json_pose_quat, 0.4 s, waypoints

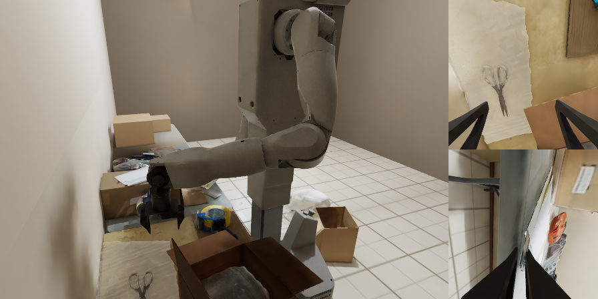R 128 -418 2, 88 16 -44, 43 8 90, 11. L 548 251 192, -3 -10 -100, -98 17 1, 90. Base. Camera 638 1027 745, -34 -87 -34, -93 37 0
{"right": {"position": [0.128, -0.418, 0.002], "rotation": [0.340, 0.542, 0.653, 0.405], "gripper": 0.011}, "left": {"position": [0.548, 0.251, 0.192], "rotation": [0.041, 0.643, -0.765, 0.029], "gripper": 0.090}, "base": [0.000, 0.000, 0.000]}

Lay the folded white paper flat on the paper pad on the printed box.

{"right": {"position": [0.163, -0.415, 0.138], "rotation": [0.345, 0.548, 0.647, 0.402], "gripper": 0.000}, "left": {"rotation": [0.041, 0.643, -0.765, 0.028]}}
